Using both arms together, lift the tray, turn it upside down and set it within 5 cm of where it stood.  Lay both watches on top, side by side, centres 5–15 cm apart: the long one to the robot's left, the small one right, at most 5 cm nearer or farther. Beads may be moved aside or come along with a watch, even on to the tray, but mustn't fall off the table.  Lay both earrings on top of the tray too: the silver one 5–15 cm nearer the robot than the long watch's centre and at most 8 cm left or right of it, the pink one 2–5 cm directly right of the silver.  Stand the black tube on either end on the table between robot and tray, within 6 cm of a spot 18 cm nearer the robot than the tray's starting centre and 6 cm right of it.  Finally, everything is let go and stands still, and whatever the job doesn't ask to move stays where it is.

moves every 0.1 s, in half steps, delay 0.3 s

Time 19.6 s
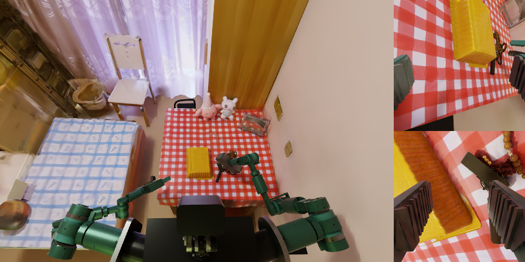C557 R535823394470590533584541465046e594769311 L448809363560554559569428496079e340756287

R507498498519452470500e510498508
R507496498516456472500e508498507
R506496500515460475500e507498504
R504496499512466479500e508500503
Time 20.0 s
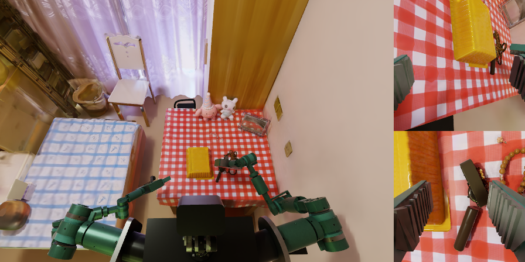C557 R537823393476590536597525502046e596769312 L448809363560554559569428496079e340756287

R504496499510472482500e506498502
R503496499509478486500e506500502
R503498499506484489500e504500501
R502498501504490495500e502500501
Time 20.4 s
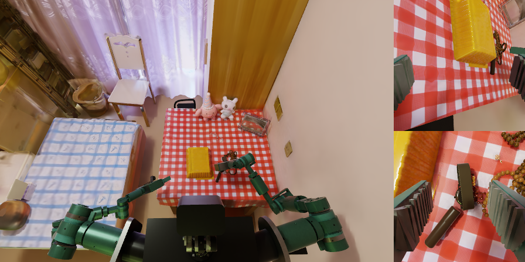C557 R538822393482590539594505533046e598769313 L448809363560554559569428496079e340756287

Re500500500
hold
hold
hold
